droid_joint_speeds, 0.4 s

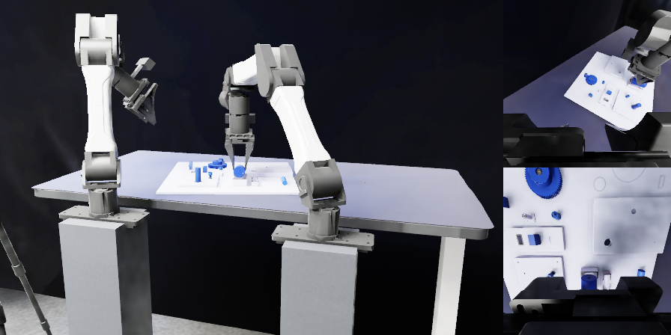R joints 38 133 120 -72 2 23, 336 27 58, 10 3 -99, 26 -97 0, 28. L joints 26 103 93 -61 47 63, 388 334 171, 53 -55 -65, -71 -70 2, 73. Camera -881 -338 343, 94 25 -22, 26 -97 0

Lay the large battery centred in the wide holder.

[0.00, 0.06, 0.09, -0.03, 0.00, 0.00, 1.00, 0.00, 0.00, 0.00, 0.00, 0.00, 0.00, 0.00]
